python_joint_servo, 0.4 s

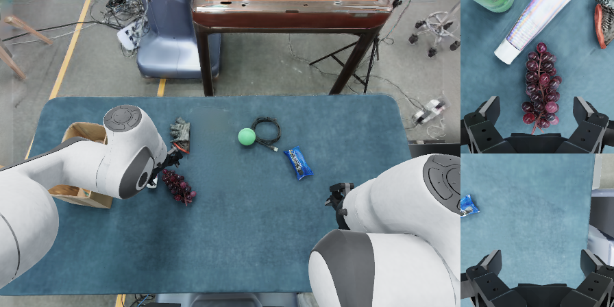R joints 0 -41 0 -154 0 114 44, 329 -252 308, 1 0 -100, -100 -2 -1, 85. L joints 22 9 -30 -137 7 144 -102, 495 175 127, -1 -1 -100, 68 -73 0, 78. Camera 255 -29 870, 39 0 -92, 3 -100 1
right.servo_j([0.008, -0.718, -0.001, -2.693, -0.006, 1.981, 0.767])
right.gripper.move(0.085)
left.servo_j([0.382, 0.159, -0.524, -2.388, 0.127, 2.513, -1.777])
left.gripper.move(0.078)

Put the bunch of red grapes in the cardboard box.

left.servo_j([0.353, 0.205, -0.514, -2.391, 0.180, 2.558, -1.837])
left.gripper.move(0.079)
